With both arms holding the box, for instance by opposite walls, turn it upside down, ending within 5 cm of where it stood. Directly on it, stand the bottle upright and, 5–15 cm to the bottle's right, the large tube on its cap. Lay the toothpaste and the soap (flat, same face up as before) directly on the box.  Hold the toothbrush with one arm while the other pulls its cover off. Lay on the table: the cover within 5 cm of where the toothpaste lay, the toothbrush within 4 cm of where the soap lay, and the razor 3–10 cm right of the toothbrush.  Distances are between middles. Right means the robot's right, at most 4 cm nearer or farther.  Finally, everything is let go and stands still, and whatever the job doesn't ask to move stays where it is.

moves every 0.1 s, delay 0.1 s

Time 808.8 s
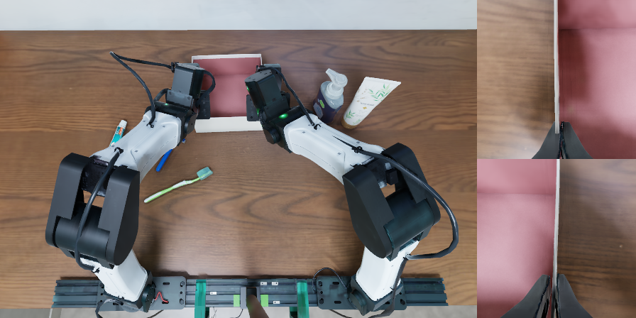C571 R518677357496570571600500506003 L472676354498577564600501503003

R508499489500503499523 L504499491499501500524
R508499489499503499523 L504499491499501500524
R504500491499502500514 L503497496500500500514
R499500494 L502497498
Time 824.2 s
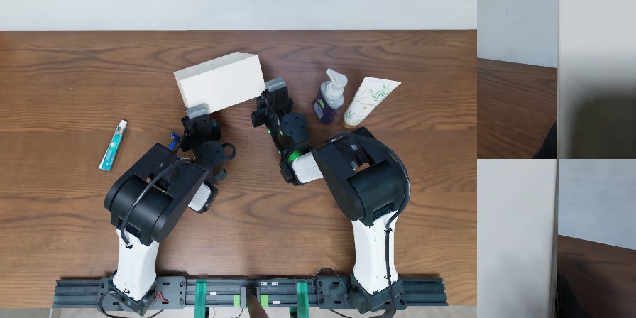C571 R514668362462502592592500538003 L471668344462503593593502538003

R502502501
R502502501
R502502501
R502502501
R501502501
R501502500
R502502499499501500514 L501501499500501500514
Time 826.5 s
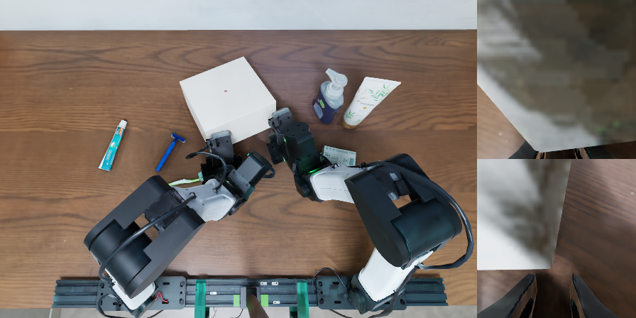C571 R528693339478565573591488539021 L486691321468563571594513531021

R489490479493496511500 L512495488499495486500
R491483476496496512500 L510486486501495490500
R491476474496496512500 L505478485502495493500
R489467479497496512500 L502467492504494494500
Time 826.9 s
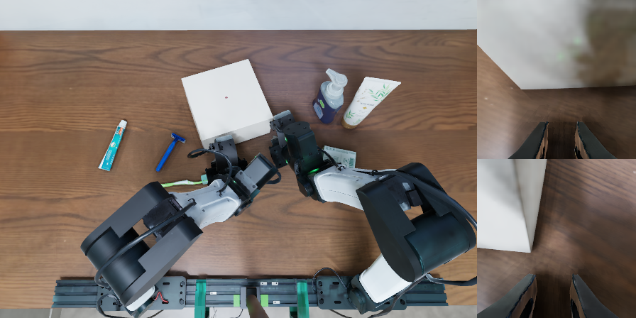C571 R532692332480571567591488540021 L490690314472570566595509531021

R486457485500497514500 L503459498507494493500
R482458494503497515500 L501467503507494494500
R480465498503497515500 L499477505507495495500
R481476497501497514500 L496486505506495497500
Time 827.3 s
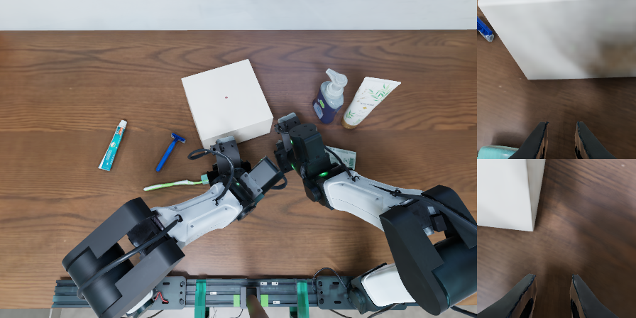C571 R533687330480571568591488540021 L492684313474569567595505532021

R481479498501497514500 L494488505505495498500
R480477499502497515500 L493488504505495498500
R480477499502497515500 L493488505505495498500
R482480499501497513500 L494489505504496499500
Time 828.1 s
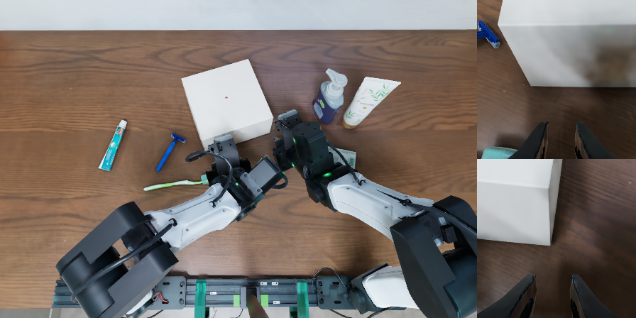C571 R528682330471568567591499541021 L492681314473567569594502535021

L498499501
L499500501
hold
hold
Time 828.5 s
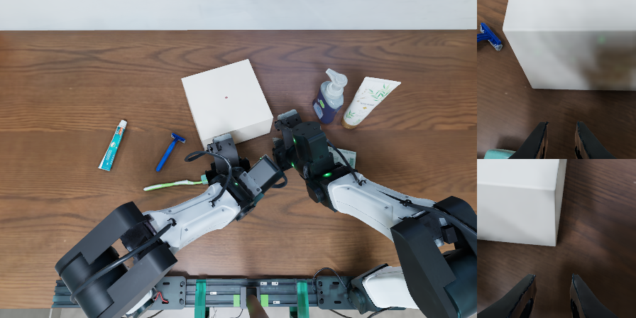C571 R528682330469567567591500542023 L491680314473567569593501536021

hold
R510498498500495499506 L486500501499504500500
R520498496499490498506 L471499501498507500500
R528498492498485497512 L458502497496511502507
R530502488497481496509 L456509493493514504507
R525503486498479497500 L461513492491517505500
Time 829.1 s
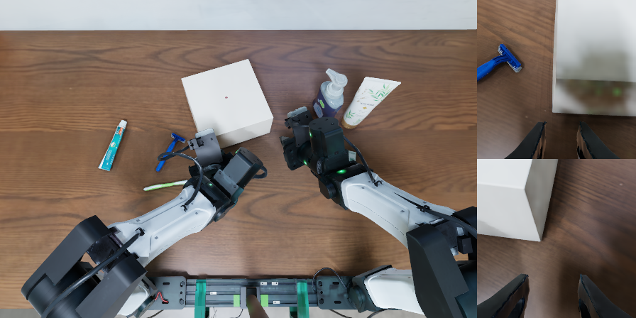C571 R536680329465569563588500548035 L479677317477565573594496534026

R522501486498478497509 L463514491490518505505
R522501485498477497509 L465513491490520505505
R521497488500477498500 L468513491491520504500
R520490495504477499509 L470513492491521503506
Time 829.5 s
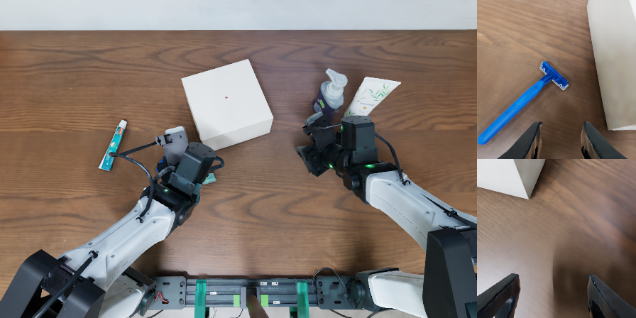C571 R548683323457575550578503563046 L461676317482568571597499526030

R520485499506476499508 L472514492491522503506
R520485499506477499500 L474513493492522502500
R521487500506477499509 L476512493493523501505
R523491499505477499509 L477511494493523500505
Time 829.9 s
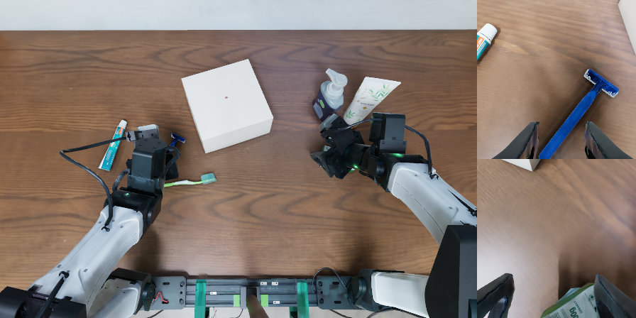C571 R556679320450576541566503575058 L446676317487571569599502517035

R523495499504477499505 L479511494494524500500
R524496498504477498509 L480510495494524499505
R525496499505477498508 L480506498495524499505
R526497500506478498500 L481503502497524499500
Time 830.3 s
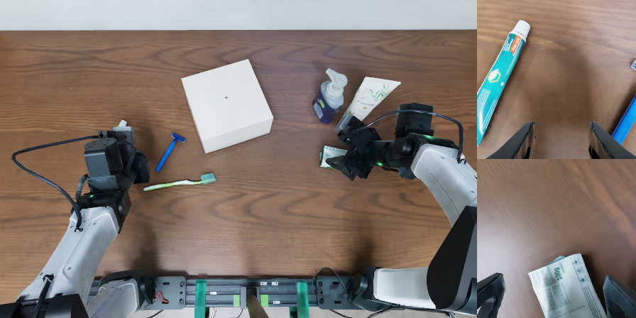C571 R565677318444578529552505586068 L432678315494576565600503506039

R528498500506478498509 L480499505499524499506
R526499499506479498509 L481500505499523498505
R524499500506481499505 L484499506500522498500
R519501500505484499500 L491499507502520498500
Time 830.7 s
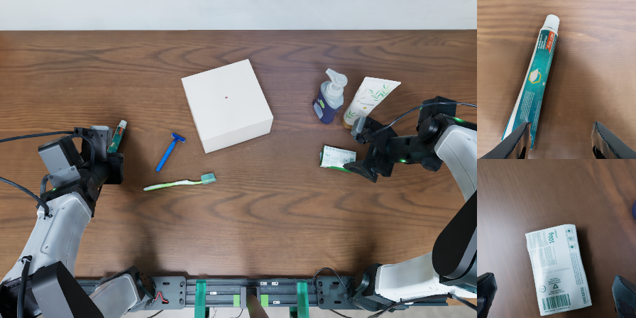C571 R573675316442579521536503593076 L420678315502578562600502494042

R513507502504486499506 L497503509503517498500
R508511502503489500506 L501507510502515498500
R505514500501491500500 L502510510501512497500
R505513499500493500500 L502509510501510497500
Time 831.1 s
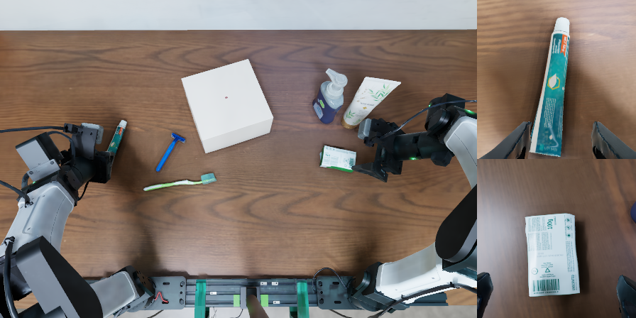C571 R575676316440578518527499596082 L417679317507578562599503485042

R505512500499494500500 L503508509501509497500
R506512500498495500500 L503507508502508497500
R506512500498496500500 L503507508502508497500
R505512499498496500500 L502507508502508497500
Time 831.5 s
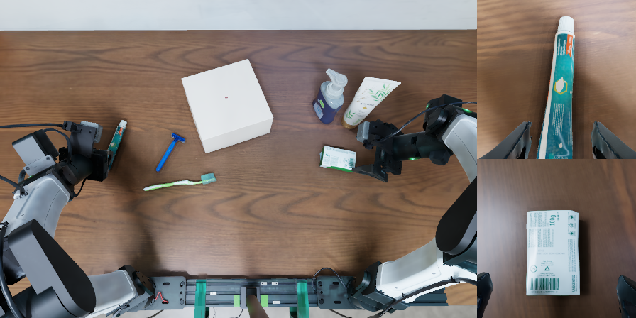C571 R575678316440579516523498597082 L415681319508579561598503483042

R505511499498497500500 L503506508502507497500
R505510499498498500500 L505504507502506497500
R505508500 L507503505502506496500
R504508500 L507503505502506496500
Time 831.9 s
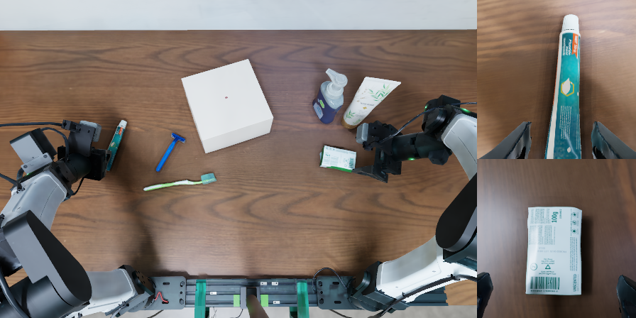C571 R575679316440579515521498598082 L414681320509579561598503481042

R504508500 L508503504502505496500
R504508500 L509504504501505496500
R504506499 L507503503501504497500
R502503500 L505501503501503498500
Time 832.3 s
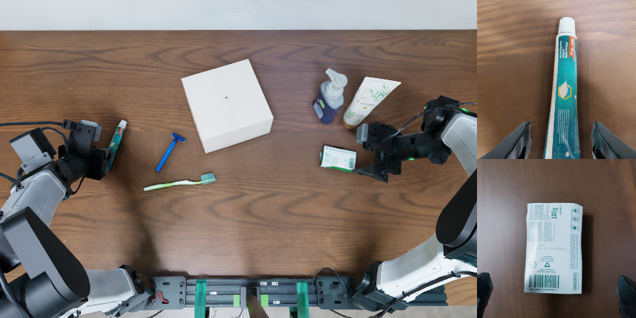C571 R576680316440579513521499598082 L415682320513578561598501478042

L503499502
L502499502
hold
hold
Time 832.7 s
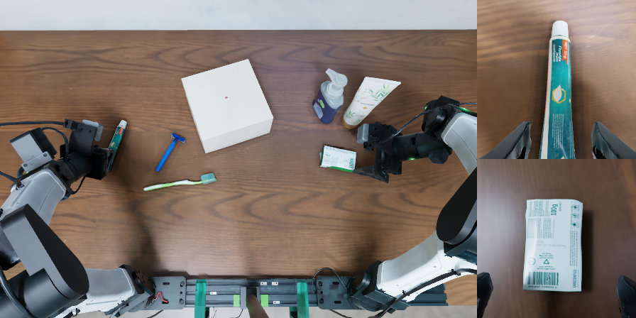C571 R577681316440579513520499598082 L416682321515578561597500477042

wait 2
R494507501 L501505506500501500500
R489514503 L501510512
R484521502499501501500 L503516515500502500500
R477527497496502502500 L506518516
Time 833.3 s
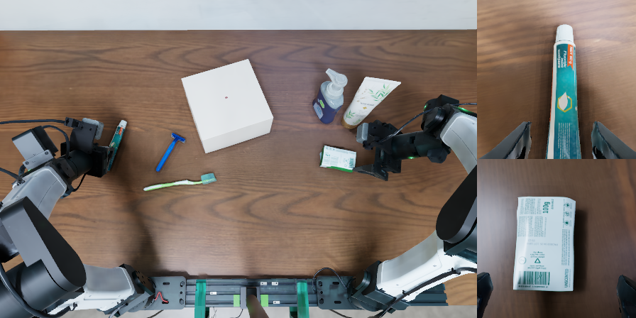C571 R576683319441579516520495598082 L415685324515577562597501475042

R475528495495502503500 L506518514
R476526495495503503500 L505517513
R482518493495503503500 L503512508498498499500
R487510491495503503500 L501507503498497499500
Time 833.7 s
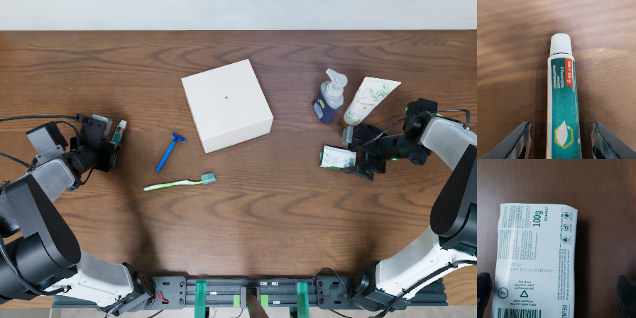C571 R571690320441580515520496598082 L417690329517576562596501473042

R491505492496502503495 L499502500498497500495
R492504494497501503495 L499501500498497500495
R492504494497501502494 L499501500498498501494
R492504494497501502494 L499502499498498500494
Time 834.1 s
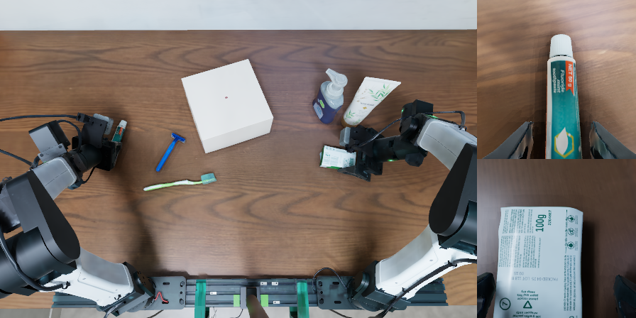C571 R570691319441580514521498598075 L417690329516577562596501473038

R493503495498501502494 L500502499498498500494
R495501497499501502494 L500502498499499500494
R497500499500500501494 L500501499499499500494
R498499500500500501494 L500501499499500500494
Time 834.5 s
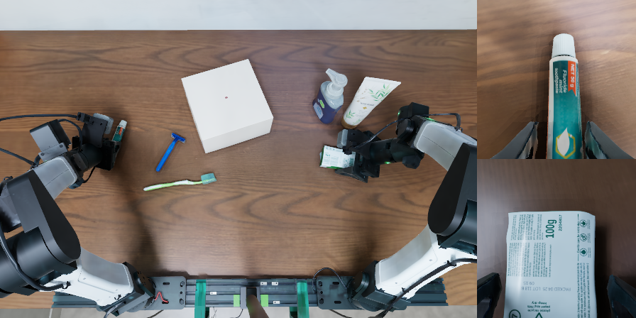C571 R569692318440579513522500598067 L417690329516577562597501475032

R499499500500500501494 L501501499499500500494
R500499500500500500494 L500500500500500500494
R500499500500500500494 L500499500501500500494
R501500500500500500494 L500499500501500500494
